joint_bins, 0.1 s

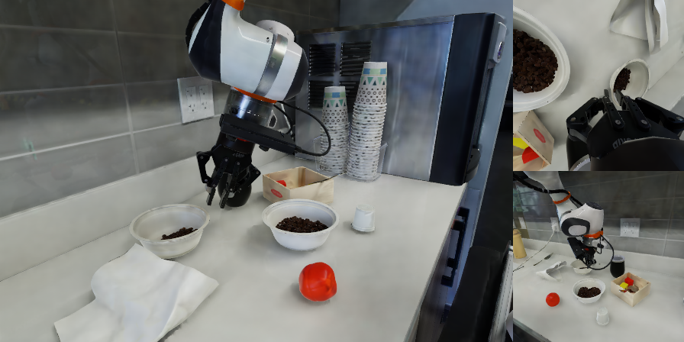R joints 16 14 -9 -135 51 155 -8, 544 87 86, 20 33 -92, 48 79 39, 20. Camera 89 454 339, 64 -70 -32, -74 -67 -4

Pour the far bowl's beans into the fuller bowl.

128 129 129 129 129 129 128 60
